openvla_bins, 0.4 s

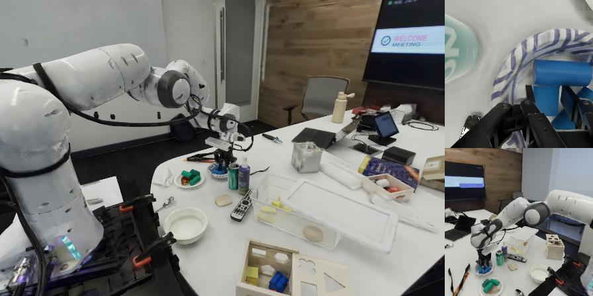R 4 116 1129, -12 95 29, -78 -27 56, 35. Camera 628, -1 -90 -43

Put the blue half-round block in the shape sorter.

127 132 128 127 128 129 102
